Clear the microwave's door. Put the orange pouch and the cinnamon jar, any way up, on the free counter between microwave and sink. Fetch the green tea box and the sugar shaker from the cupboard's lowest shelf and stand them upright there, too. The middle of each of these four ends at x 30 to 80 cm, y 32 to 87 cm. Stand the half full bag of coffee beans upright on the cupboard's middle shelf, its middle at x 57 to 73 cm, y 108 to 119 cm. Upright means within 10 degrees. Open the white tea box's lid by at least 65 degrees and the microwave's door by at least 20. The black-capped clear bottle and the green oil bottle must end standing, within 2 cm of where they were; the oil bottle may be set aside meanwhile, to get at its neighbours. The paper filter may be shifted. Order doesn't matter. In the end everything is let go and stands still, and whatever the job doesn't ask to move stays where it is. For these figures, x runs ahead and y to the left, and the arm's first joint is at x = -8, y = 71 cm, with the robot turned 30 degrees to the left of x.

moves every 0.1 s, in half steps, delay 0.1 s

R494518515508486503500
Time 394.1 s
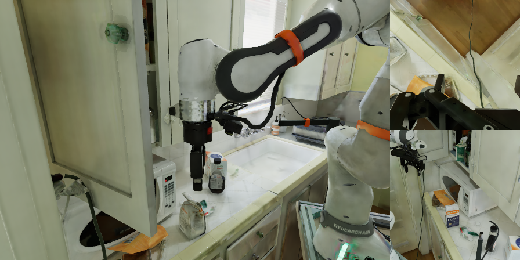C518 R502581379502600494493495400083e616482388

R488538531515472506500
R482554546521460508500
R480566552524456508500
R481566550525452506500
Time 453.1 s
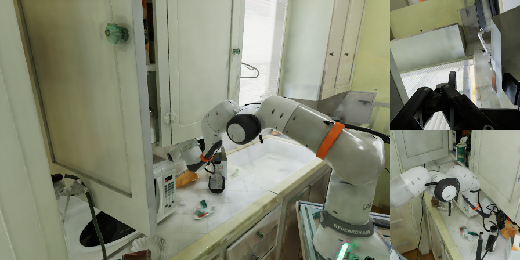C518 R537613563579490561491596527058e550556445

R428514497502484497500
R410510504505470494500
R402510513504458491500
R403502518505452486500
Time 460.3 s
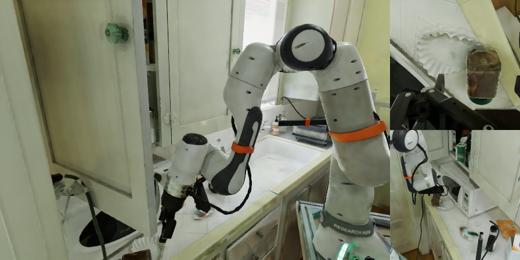C518 R470639398467595502518508402083e566498408

R425526490488492503500
R432526495489494502500
R439524503492496501500
R444520506493500500500
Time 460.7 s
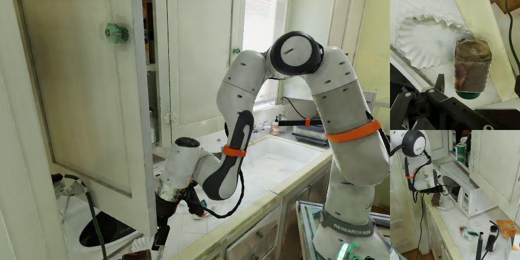C518 R465641393467594495526504403083e562502413

R449518512496500499500
R452518512496502499500
R453518513496502499500
R453518513494502498500
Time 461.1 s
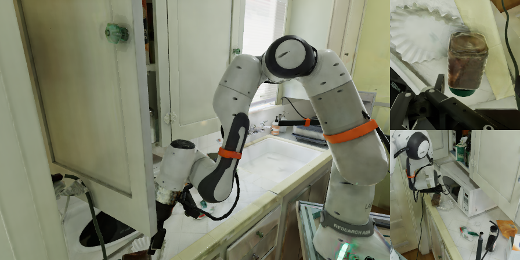C518 R462642390467594492529502404083e560504415

R457516518496504499500
R459514522496504499500
R464512526497506500500
R467512525497506500500
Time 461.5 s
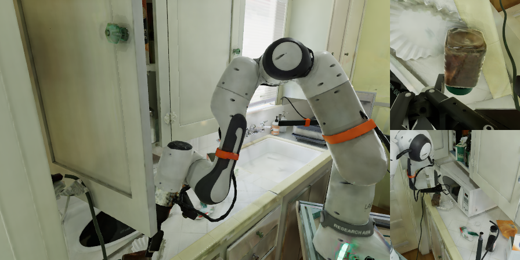C518 R461643389467594491530501405083e559506416

R468510527497508500500
R468510527497508500500
R472510524498506499500
R480508518
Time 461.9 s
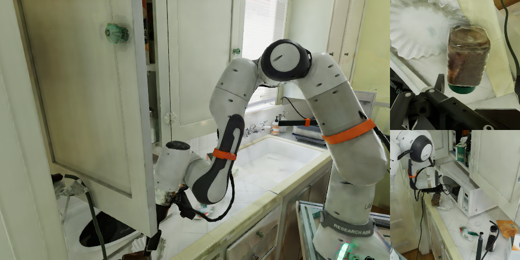C518 R458644391467594490528500404083e558507417

R489506509
R496502502
hold
R504498501
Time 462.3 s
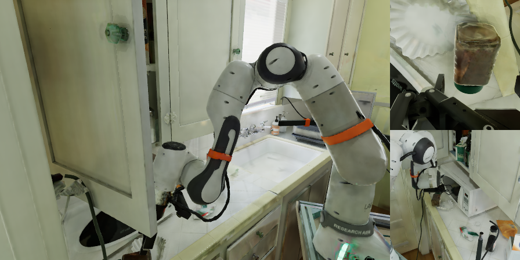C518 R456645393467594490527499404083e556509418

R504496501
R504496501
R503496500
R503496500
R503496500
R503496500
R503496500
R496522495
R489548492500502500500
R481572489
R471590486499506502500
R465592484498506503500
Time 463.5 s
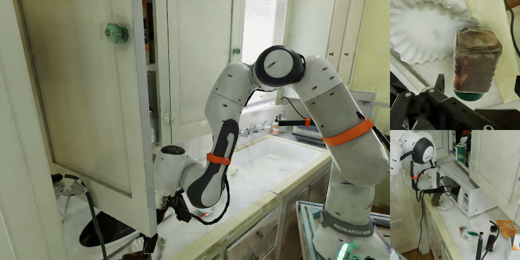C518 R456651392469595492527501404083e553512415

R461590486496504505500
R464576489496502505500
R466564493496502505500
R471550496496502505500
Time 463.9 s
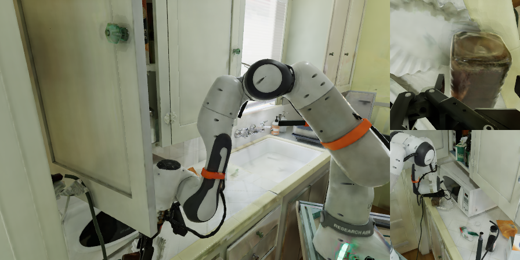C518 R453661391470595492526500404083e547518413

R475538497498502506500
R481530496498502506500
R485524497
R489520495498502503460
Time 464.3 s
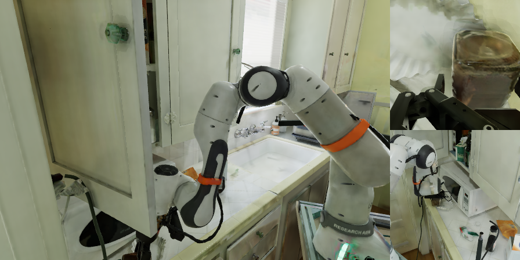C518 R451663391469595492526500403083e545521413

R491518496498502503460
R492518497498502503460
R492518497498502503460
R495518496498500503460
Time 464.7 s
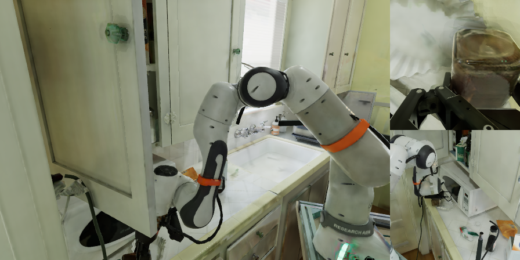C518 R451663390468594492525500403068e544522412

R497518498499500502460
R500518497500500500460
R502518497
R504518498
